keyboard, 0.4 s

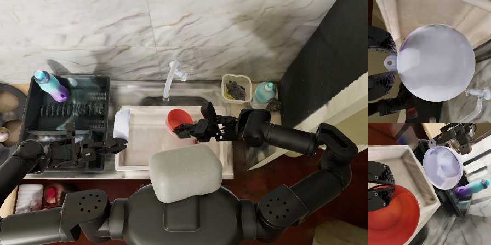R -48 1051 306, -85 51 12, 34 35 87, 4. L -248 1020 243, 92 31 25, 24 -94 25, 32. Camera 1215, -1 95 31, 100 1 0

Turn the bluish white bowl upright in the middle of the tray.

R> a54 f17 s17 i6 q8 l7 x4 L> a24 r30 s6 k2 q3 l15 x12
